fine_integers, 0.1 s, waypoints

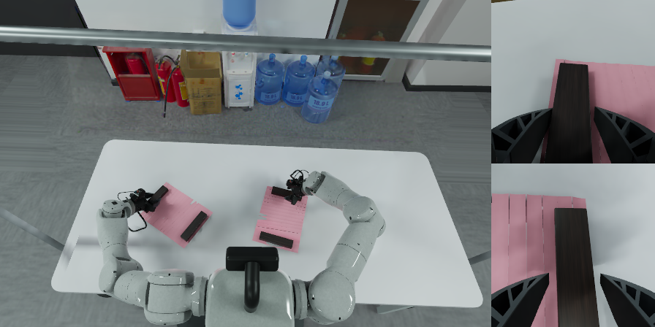R 542 -209 27, 27 41 -87, 94 -32 14, 51. L 502 447 21, 63 -44 -64, -53 -85 5, 51. Camera -117 31 1277, 55 -1 -83, 2 -100 3
54159,-20867,2672,-23145,-17185,-7115,5105,50164,44741,2073,25218,-6951,11577,5126

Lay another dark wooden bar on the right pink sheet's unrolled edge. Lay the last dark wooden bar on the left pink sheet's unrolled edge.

53765,-21719,7464,-23277,-17072,-7148,5246,49182,45654,6479,25279,-6862,11649,5182
